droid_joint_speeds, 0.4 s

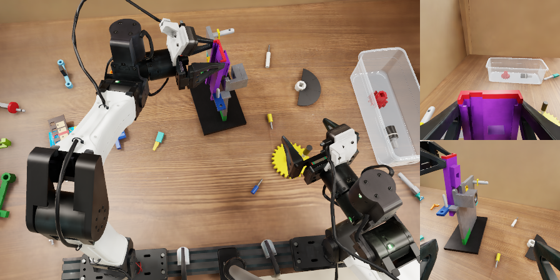R joints 21 9 18 -17 0 0, 218 -167 240, 93 34 -14, 35 -94 0, 95. L joints -12 98 65 20 66 15, 391 7 284, 19 -98 -9, -98 -19 -3, 53. Camera -41 47 891, 37 -2 -93, -8 -100 -1

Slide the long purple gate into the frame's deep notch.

[0.00, 0.00, 0.00, 0.00, 0.00, 0.00, 0.00, 0.01, 0.01, 0.00, -0.06, 0.01, 0.01, 0.55]
